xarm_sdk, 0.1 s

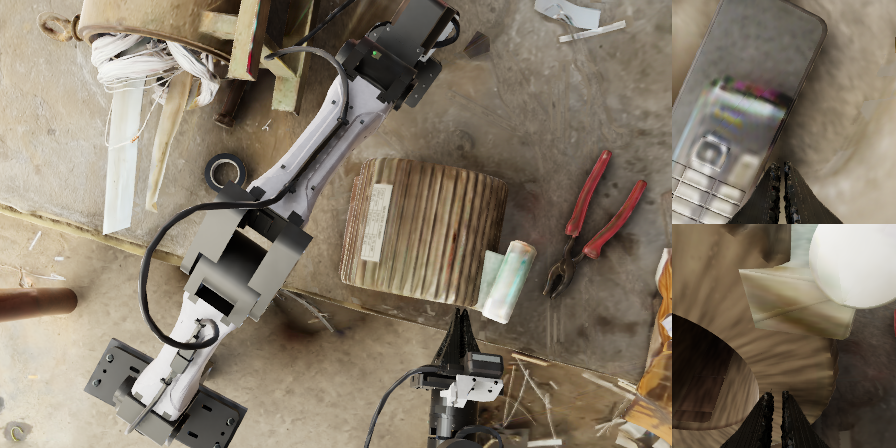R 286 -73 110, 91 35 -24, 35 -94 -2, 8. L 568 140 13, 39 -6 -92, -14 -99 1, 5. Camera 285 122 967, 4 0 -100, 47 -88 2
right.set_servo_cartesian([286.4, -72.9, 109.6, -175.1, -76.0, 15.8])
right.set_gripper_position(69)
left.set_servo_cartesian([568.3, 140.3, 12.7, 179.5, -23.4, -8.0])
left.set_gripper_position(49)

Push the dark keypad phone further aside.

right.set_servo_cartesian([286.4, -73.0, 109.8, -175.0, -76.0, 15.7])
right.set_gripper_position(74)
left.set_servo_cartesian([575.0, 156.8, 5.7, 180.1, -23.4, -4.8])
